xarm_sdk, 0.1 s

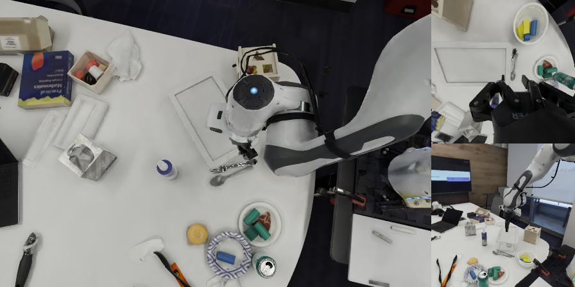R 546 20 235, 0 0 -100, -66 75 0, 50. Camera 569 233 992, 5 -26 -96, -98 -20 0
arm.set_servo_cartesian([546.4, 19.6, 235.3, -179.9, 0.0, -138.5])
arm.set_gripper_position(483)

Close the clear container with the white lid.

finish()
